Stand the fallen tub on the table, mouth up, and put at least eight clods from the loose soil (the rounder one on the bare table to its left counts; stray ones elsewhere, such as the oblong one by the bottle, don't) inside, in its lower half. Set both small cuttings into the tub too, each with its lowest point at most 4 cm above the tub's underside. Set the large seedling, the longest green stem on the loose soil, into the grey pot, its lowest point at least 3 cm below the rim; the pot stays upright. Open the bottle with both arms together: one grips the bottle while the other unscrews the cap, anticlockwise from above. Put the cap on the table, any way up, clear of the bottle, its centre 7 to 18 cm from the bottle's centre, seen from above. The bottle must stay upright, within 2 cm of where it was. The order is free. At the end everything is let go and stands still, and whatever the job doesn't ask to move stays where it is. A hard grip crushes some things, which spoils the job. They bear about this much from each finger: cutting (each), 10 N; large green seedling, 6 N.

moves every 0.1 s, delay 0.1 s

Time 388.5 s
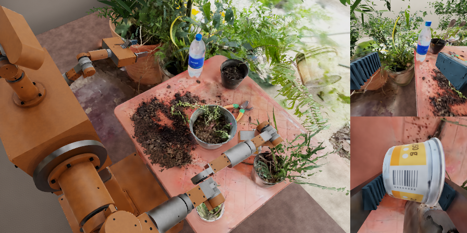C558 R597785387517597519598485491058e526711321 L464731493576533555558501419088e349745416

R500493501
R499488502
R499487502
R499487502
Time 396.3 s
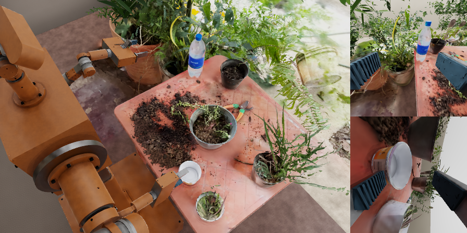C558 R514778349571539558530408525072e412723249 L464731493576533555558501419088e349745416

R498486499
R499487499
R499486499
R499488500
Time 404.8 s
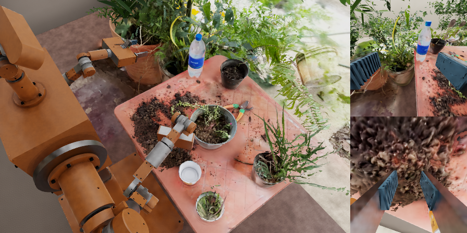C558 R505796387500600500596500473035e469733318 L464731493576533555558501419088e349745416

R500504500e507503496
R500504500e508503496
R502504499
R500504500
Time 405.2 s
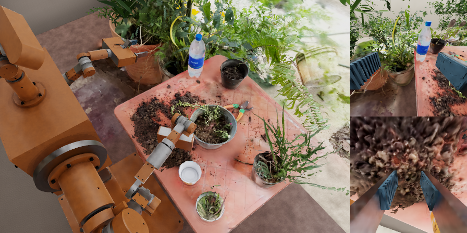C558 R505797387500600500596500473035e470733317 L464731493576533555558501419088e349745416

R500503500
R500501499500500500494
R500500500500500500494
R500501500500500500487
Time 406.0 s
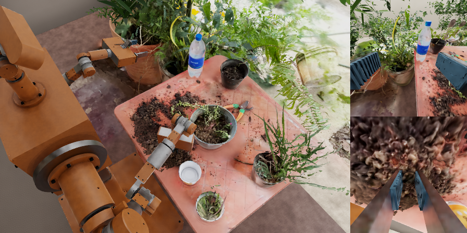C558 R505798387500600500596500473018e470733317 L464731493576533555558501419088e349745416

R500500500500500500494
R500500500500500500494
R500500500500500500494
R500500500500500500504
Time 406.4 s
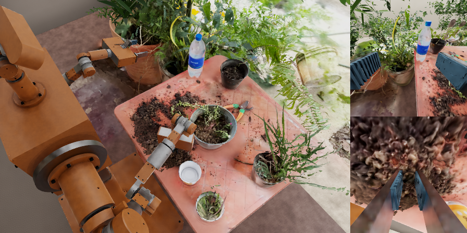C558 R505798387500600500596500473018e471733317 L464731493576533555558501419088e349745416

hold
R500501500
hold
Re505501498
Re505501498
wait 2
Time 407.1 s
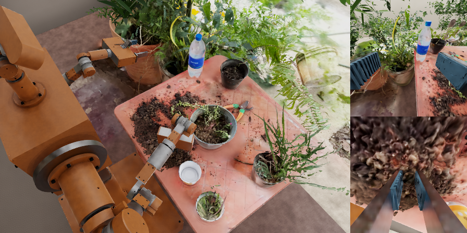C558 R505798387500600500596500473018e471734317 L464731493576533555558501419088e349745416

hold
hold
R500487500e501499502
R500463500e503496507
R500458502e503495508
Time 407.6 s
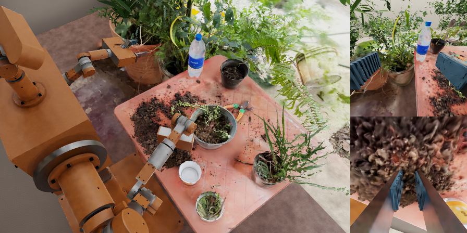C558 R505792386500600499596500472018e472733317 L464731493576533555558501419088e349745416

R501478503e502497505
R501495502
hold
hold
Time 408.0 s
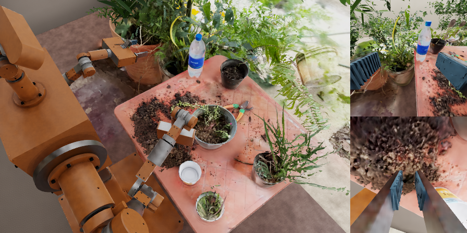C558 R505786387500600500596500473018e472733318 L464731493576533555558501419088e349745416

hold
R504497495e498501498
R514490483501499500500e494503495
R525485466502498500500e488505490
R530484448e484506487
R528486437500502500500e484506487
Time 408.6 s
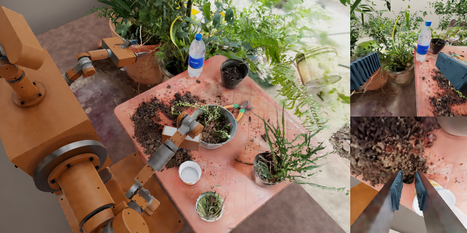C558 R515780373501600502597500476018e468734316 L464731493576533555558501419088e349745416

R521491440499503500500e486505488
R512495459e491503493
R504499483e497501498
R500500497
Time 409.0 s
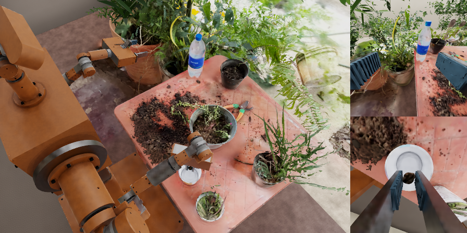C558 R521778355501600500596499473018e464735312 L464731493576533555558501419088e349745416

hold
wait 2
R499511501e498501498
R495536504499500500500e490503492
R488554504e485504488
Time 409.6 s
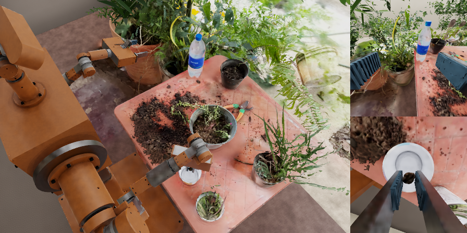C558 R521782356501600500596499473018e463736311 L464731493576533555558501419088e349745416

R486545502e486503489
R492520499e494501495
R498504500
hold
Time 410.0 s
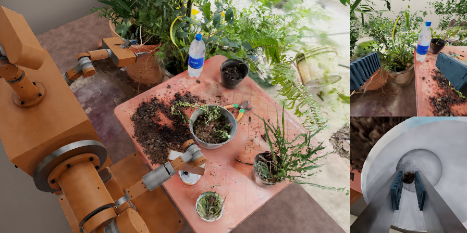C558 R517796357501600499596499473018e458737308 L464731493576533555558501419088e349745416

hold
hold
R500500500500500500514
R500500500500500501508
R502497499500500500510
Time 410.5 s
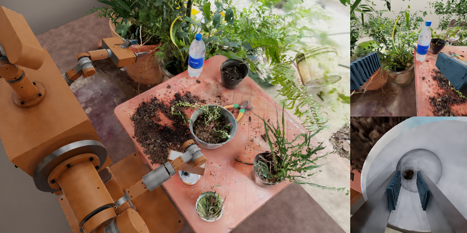C558 R517796357500600500596499473028e458737308 L464731493576533555558501419088e349745416

R503494498500500500505
R502496499
hold
hold
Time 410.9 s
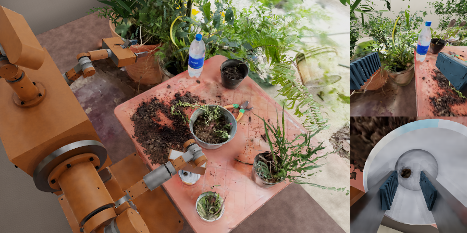C558 R518794357500600500596500473033e459737308 L464731493576533555558501419088e349745416

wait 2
R501488500e502499502
R503463499e508497509
R504446499e512495513
R503455501e510496512
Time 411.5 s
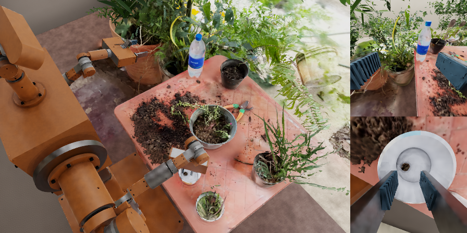C558 R518781356499600499596500473033e461736310 L464731493576533555558501419088e349745416

R502480502e504498506
R501495501
hold
hold
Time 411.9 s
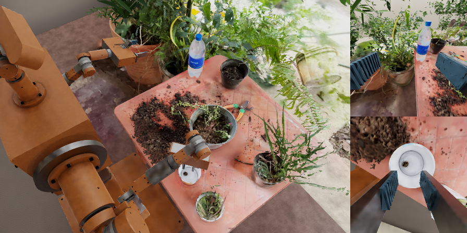C558 R519776356500600499596500473033e463735313 L464731493576533555558501419088e349745416

hold
R495503508e497499501
R482512528e492496506
R466521548e486493511
R451526559e482490514
R443526559e482489515
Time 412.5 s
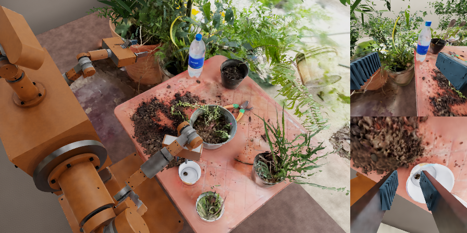C558 R509782370501600499596499472033e460733316 L464731493576533555558501419088e349745416

R447521548e485490513
R464513529e490493508
R486505511e496497503
R497501502
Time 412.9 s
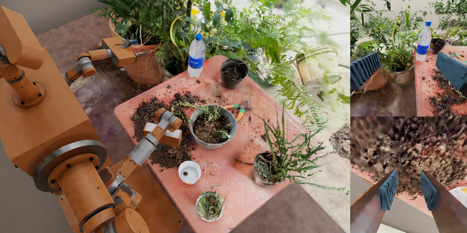C558 R491790388500600500596500474033e454730320 L464731493576533555558501419088e349745416

hold
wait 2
R501509500e500501498
R502525500e501503496
R501529499e502503495
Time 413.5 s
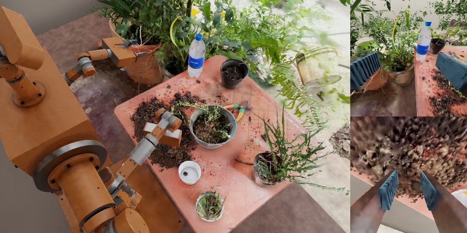C558 R491793388500600500596500474033e454730320 L464731493576533555558501419088e349745416

R499515498e501502497
R499503499
hold
hold
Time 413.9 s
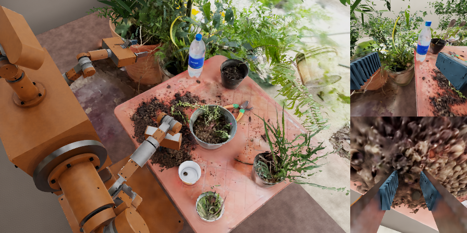C558 R491798388500600500596500474033e455730319 L464731493576533555558501419088e349745416

hold
R500500500500500500494
R500500500500500500494
R500500500500500500487
R500500500500500500487
R500500500500500500487
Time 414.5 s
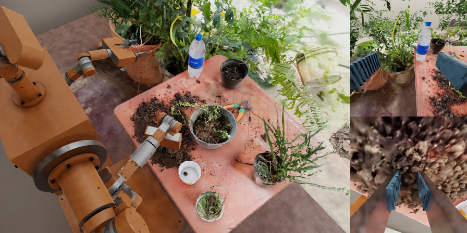C558 R491798388500600500596500474019e455730319 L464731493576533555558501419088e349745416

R500500500500500500489
R500500500500500500492
R500500500500500500494
R500500500500500500494
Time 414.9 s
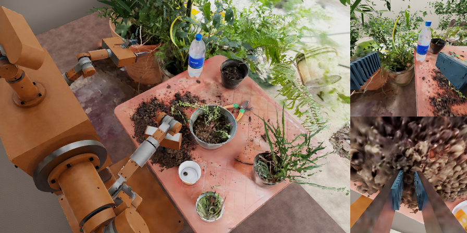C558 R491798388500600500596500474017e455730319 L464731493576533555558501419088e349745416

R500500500500500500504
hold
R500501500
Re510505495
Re510505495
R503501499
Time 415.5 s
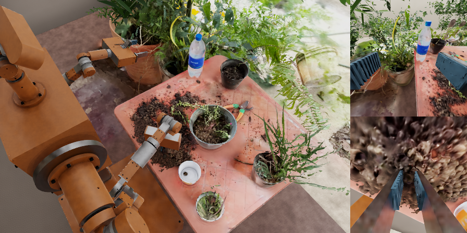C558 R491798388500600500596500473017e456731318 L464731493576533555558501419088e349745416

hold
hold
hold
hold
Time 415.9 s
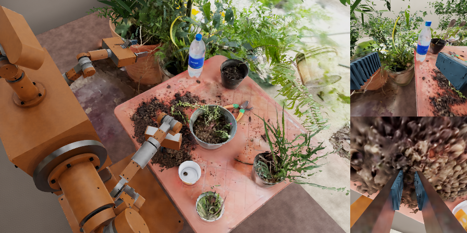C558 R492798388500600500596500473017e457731318 L464731493576533555558501419088e349745416

hold
hold
hold
R500487500e499499502
R500463500e497496506
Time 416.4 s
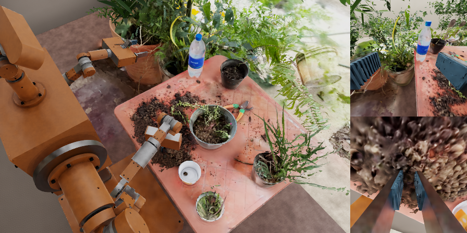C558 R491797387500600499596500473017e457731319 L464731493576533555558501419088e349745416

R500458501e498495507
R500478503e499497504
R501495501
hold
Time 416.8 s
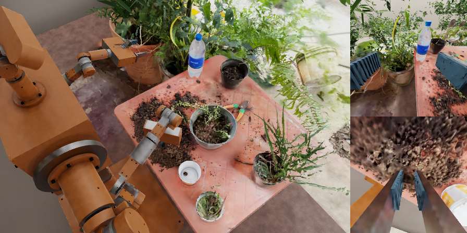C558 R491786388500600500596500473017e457730320 L464731493576533555558501419088e349745416

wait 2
R507498494e501502498
R525494479e505505493
R545489460e509508488
R556485444e513510485
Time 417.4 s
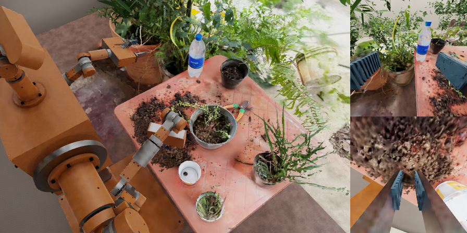C558 R501783379500600500597500474017e459732318 L464731493576533555558501419088e349745416

R554484437e513510484
R544486442e511509485
R527491461e508506490
R511497484e503502495
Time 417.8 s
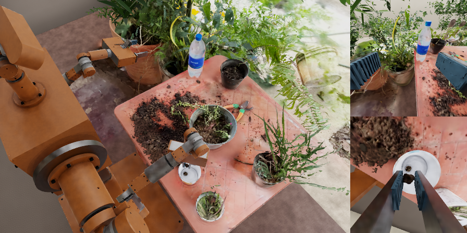C558 R520778356501600499596499473017e463735313 L464731493576533555558501419088e349745416

R502500497
hold
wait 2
R502511503e499501498
R505535510e498502496
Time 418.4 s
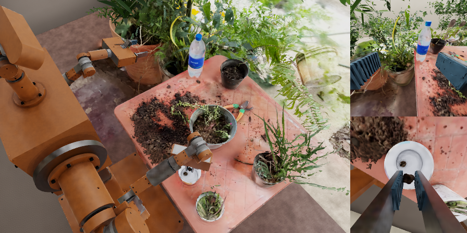C558 R521779356501600500596499474017e464736312 L464731493576533555558501419088e349745416

R503553513e498503494
R499545509e498502495
R498521503e499501497
R499504501
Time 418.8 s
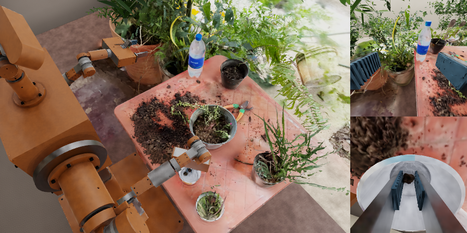C558 R521796360500600499596500474017e463736311 L464731493576533555558501419088e349745416

hold
hold
hold
R500500500500500500514
R500500500500500500508
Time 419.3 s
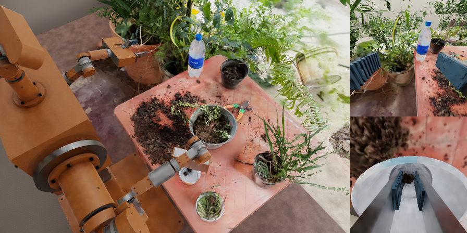C558 R521796360500600499596500474022e463736310 L464731493576533555558501419088e349745416

R499497497500500500511
R499494495500500500506
R500496497
hold
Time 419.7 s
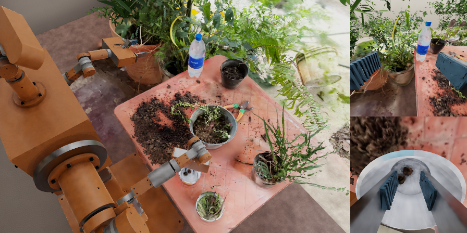C558 R521794359500600500596500473033e463736310 L464731493576533555558501419088e349745416

hold
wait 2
R501490500e501499502
R501467499e504497506
R500451497e506496509
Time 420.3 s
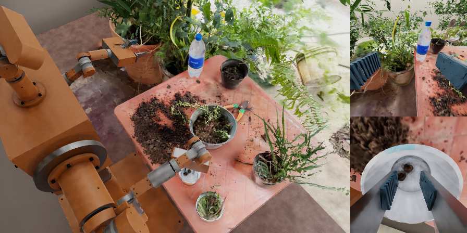C558 R521788358499600499596500473033e463736311 L464731493576533555558501419088e349745416

R500459498e505497508
R500482500e502498503
R501497501
hold
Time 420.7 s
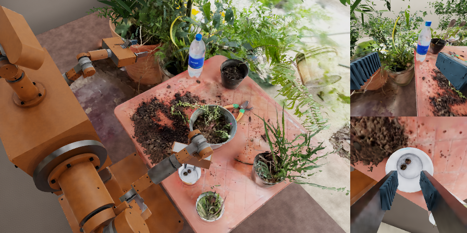C558 R521778358500600499596500473033e465735314 L464731493576533555558501419088e349745416

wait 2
R495503510e498499502
R480510535e495495509
R460518560501499501500e491491516
R445522573e489488520
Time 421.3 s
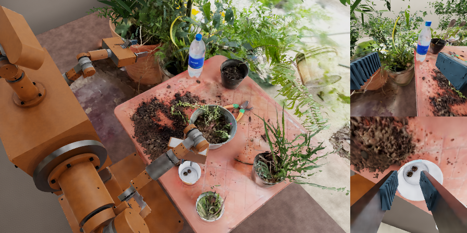C558 R515781368500600499596500473033e464734316 L464731493576533555558501419088e349745416

R438523568e489486521
R443519553499500500500e490488517
R462512531e494492511
R485505511e497497504
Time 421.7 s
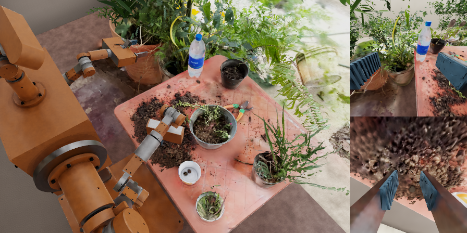C558 R490790394499600500596501473033e460729323 L464731493576533555558501419088e349745416

R497501502
hold
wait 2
R501508500e500501498
R501523501e501502497
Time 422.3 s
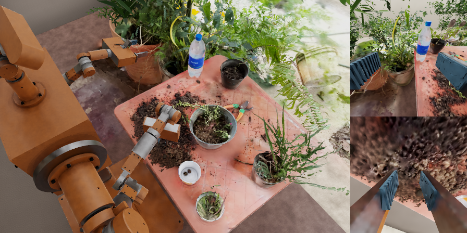C558 R490792395500600500596500473033e459728324 L464731493576533555558501419088e349745416

R500526501e501502497
R499514499e500502498
R499503499
hold
